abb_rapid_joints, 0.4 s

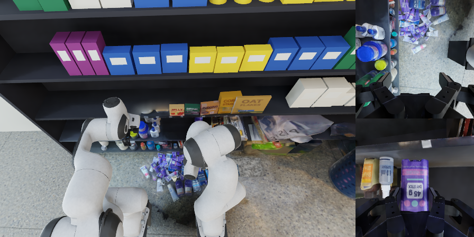R joints 29 13 -5 -163 -143 111 -47, 449 -174 94, 93 -21 -29, 22 98 0, 48. L joints 1 -42 0 -153 -1 112 44, 334 231 319, 2 -2 -100, -100 -3 -2, 85. Camera -165 -40 1250, 56 0 -83, -1 -100 0
T_ROB_R: MoveAbsJ [28.5,13.0,-4.9,-163.4,-143.4,110.6,-46.7], vmax, fine, tool0;
T_ROB_R: g_MoveTo 48.4;
T_ROB_L: MoveAbsJ [0.9,-41.6,0.0,-152.7,-1.0,112.4,44.3], vmax, fine, tool0;
T_ROB_L: g_MoveTo 85.0;

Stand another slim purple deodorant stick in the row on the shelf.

T_ROB_R: MoveAbsJ [25.4,20.0,-7.7,-154.9,-149.5,111.8,-45.5], vmax, fine, tool0;
T_ROB_R: g_MoveTo 8.3;
